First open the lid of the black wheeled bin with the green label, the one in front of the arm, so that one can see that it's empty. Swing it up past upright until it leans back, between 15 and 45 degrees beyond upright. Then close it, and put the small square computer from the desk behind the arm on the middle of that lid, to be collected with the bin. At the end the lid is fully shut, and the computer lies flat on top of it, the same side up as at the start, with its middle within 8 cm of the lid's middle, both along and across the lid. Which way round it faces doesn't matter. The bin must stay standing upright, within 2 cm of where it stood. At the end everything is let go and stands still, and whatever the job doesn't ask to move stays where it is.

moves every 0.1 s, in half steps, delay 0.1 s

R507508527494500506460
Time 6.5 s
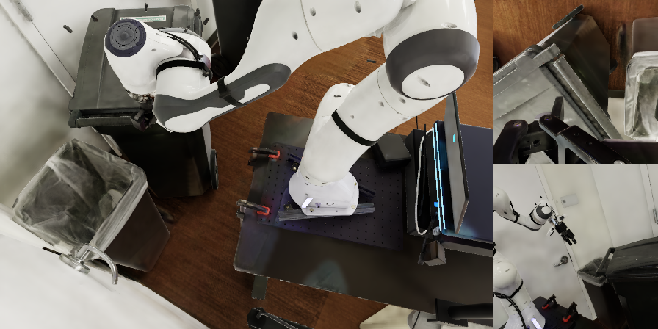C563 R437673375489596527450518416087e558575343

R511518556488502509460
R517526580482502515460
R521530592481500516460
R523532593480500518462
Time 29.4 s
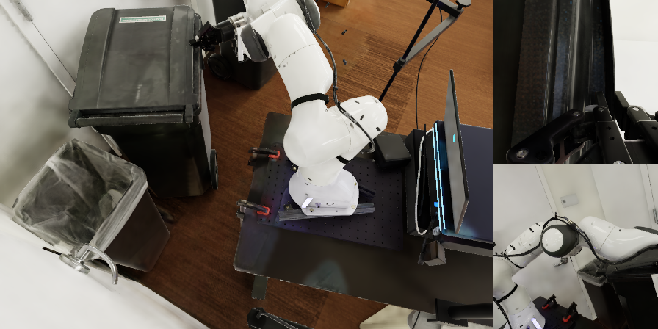C563 R439718487413501450501400496022e516648426

R501482503494498499506
R502478504
R503480502
R504486498
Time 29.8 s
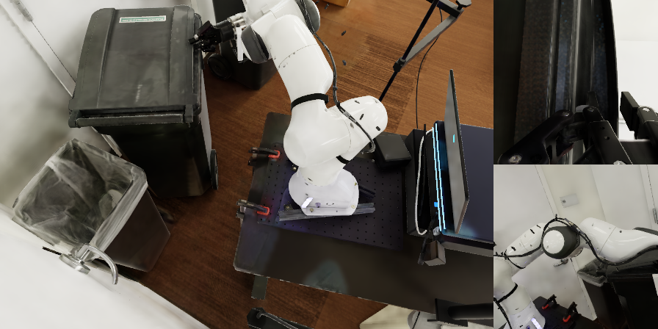C563 R439716488413501450500400498028e517649426

R503490495
R504494493
R501496494
R503496495
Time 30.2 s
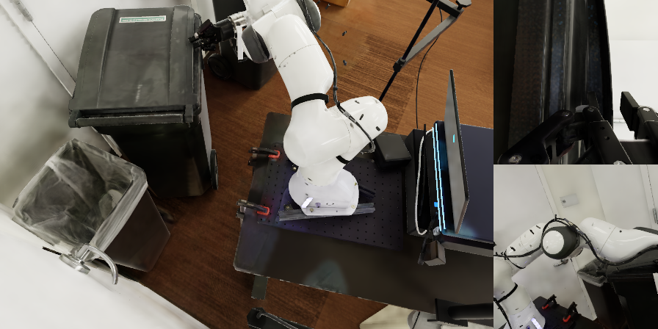C563 R439716487414500450500400499028e517649426

R524496496
R545496499
R574494498503498499500
R593492493
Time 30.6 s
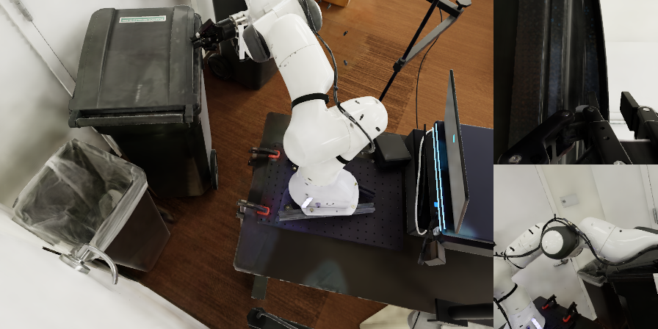C563 R443715487414500449500400500028e519648427

R602492490504496500500
R580494488
R577496481507494500500
R577500474507492500500
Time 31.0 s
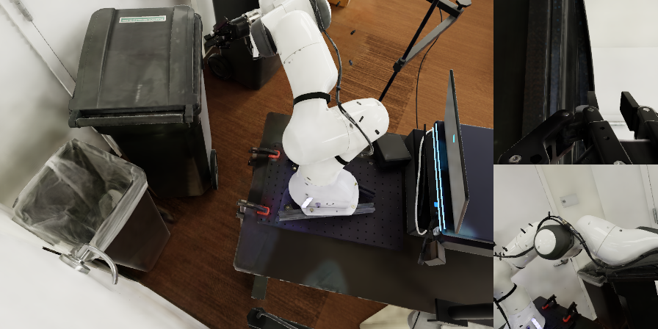C563 R458713487416500446500400500028e524646428

R585500467507490500500
R569500474507492500500
R573500472507492500500
R577500469507490500500
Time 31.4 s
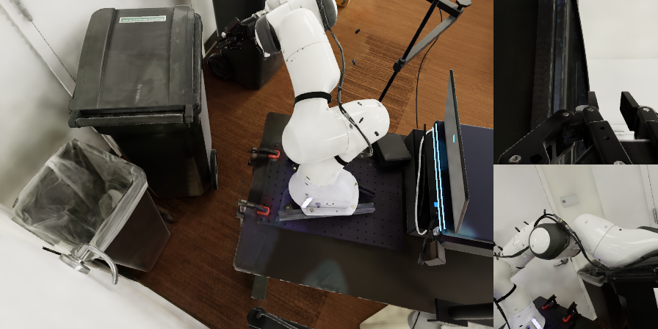C563 R468712484418501442499400500028e527644429

R586500463507488500500
R569500472507490500500
R573500469506490501500
R575500466506488501500
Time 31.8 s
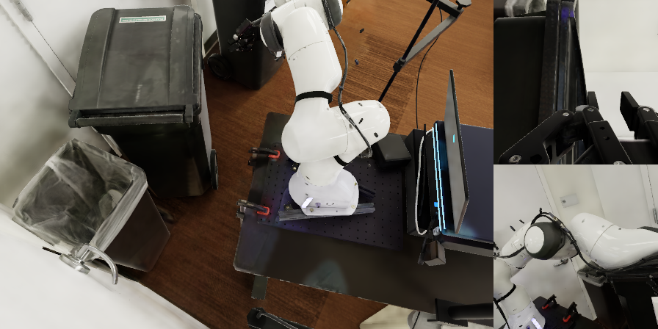C563 R480712479423501437498400500028e531643429

R585502460507486500500
R568502469507490500500
R570500470509488501500
R573500465508486502500
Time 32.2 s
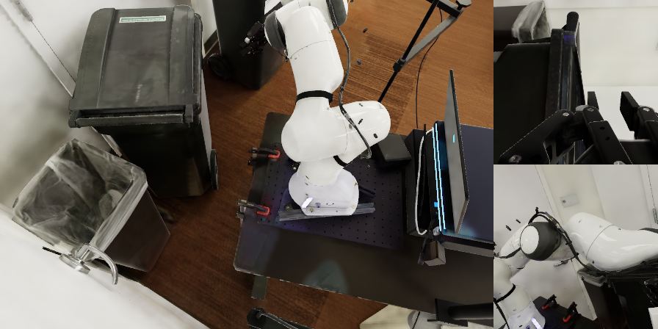C563 R492712474427502432497400499028e534643430

R583500459508484502500
R565500469506488501500e518490501
R569502472507488500500
R574500470509486501500
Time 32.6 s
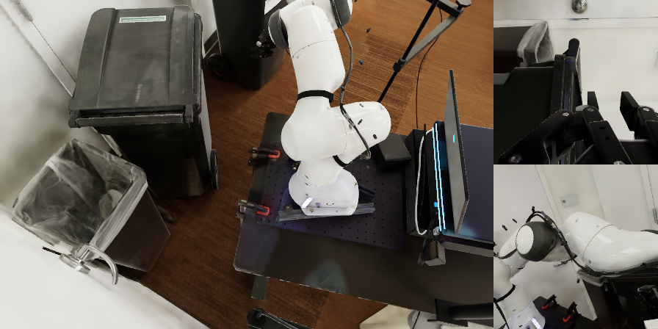C563 R503712469432504427496400499028e537642430

R582498465508482502500
R565500474508486502500
R570502477508484502500
R576506476511482502500
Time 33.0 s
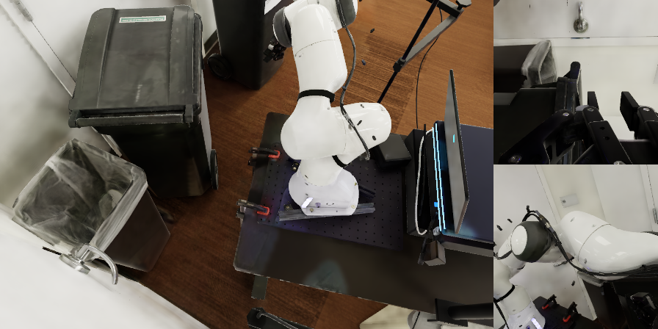C563 R512711465437504423496400498028e539641430

R588506474511480502500
R572508481511484502500
R574508482511482502500
R579512482511480502500
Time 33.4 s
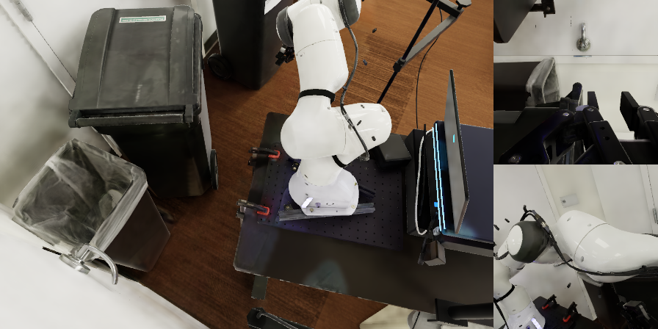C563 R524711461443506418496400495028e541641431

R590514479511476502500e523514505
R572514485509480501500e521514504
R574514489510480503500
R579516489510480503500
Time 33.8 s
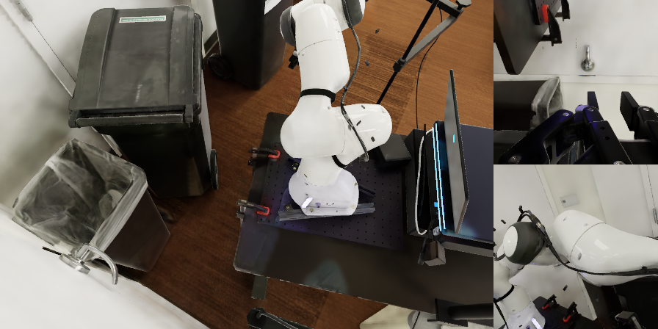C563 R537712457452509413495400492028e544641431

R589518488512476503500
R571518491510480503500
R574520493512478503500
R580524495512476503500
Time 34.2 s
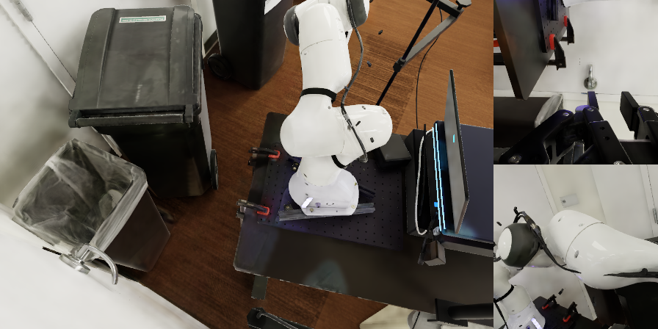C563 R547711454458511410495401490028e546641431

R593530493513474501500
R575530499513478501500
R579534501513478501500
R586534501515476502500e512512503
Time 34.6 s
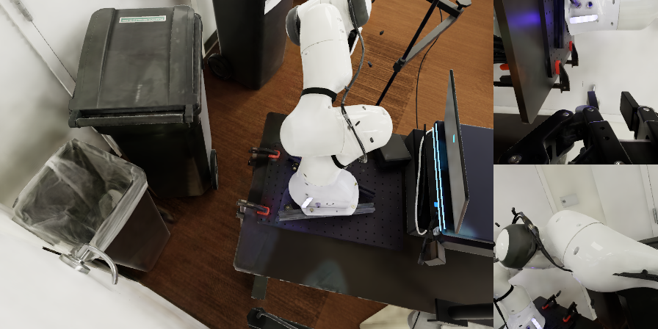C563 R558712452467514407496401486028e547642431

R598536501516472500500e513508501
R578532503515478502500
R577530504514478504500
R580528504516476505500
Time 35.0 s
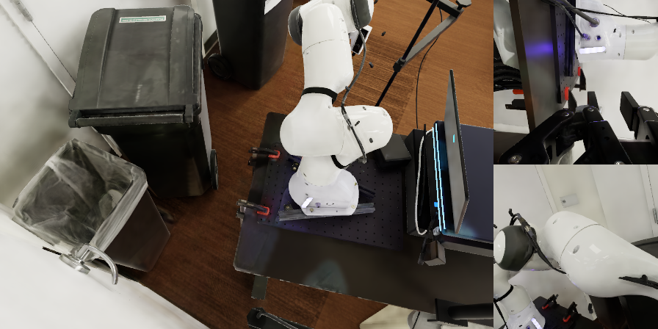C563 R571715451477519404496402482028e549642431

R592528502517472503500
R572524501516476505500
R573524495514476504500
R578522487516476505500
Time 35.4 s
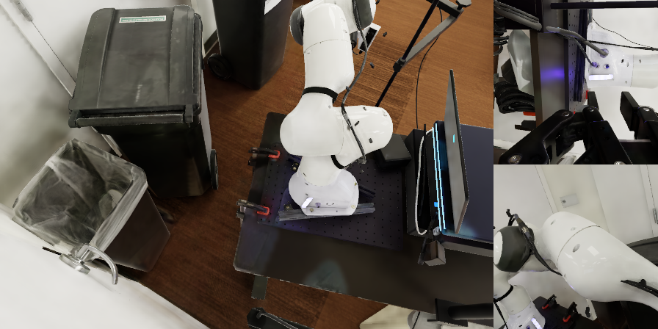C563 R583718450488524404497403476028e550641431

R590522479517474503500
R570514481514478504500
R568510473513478506500
R567512466514476504500
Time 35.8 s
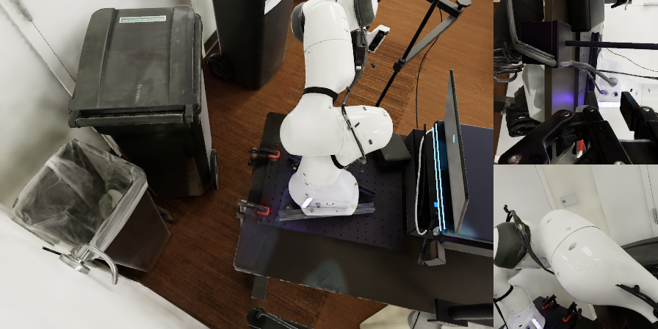C563 R597722448499530404500404470028e550638430

R575514457514474504500
R558510463511478505500e484438483
R552508452511480505500e485430479
R551510442513480506500
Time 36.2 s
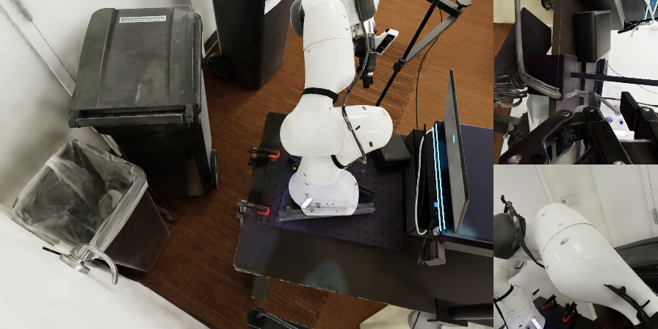C563 R606724443507533406501405468028e549632429

R551514435513478506500
R539510444510482506500
R527506444510484506500
R519504449510486506500
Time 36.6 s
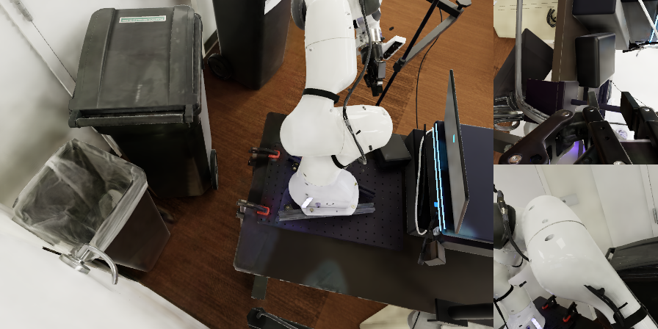C563 R613726434513535407504407465028e548626426

R515502453509488505500
R512500458509490505500
R511498467509490505500
R511498474507490504500
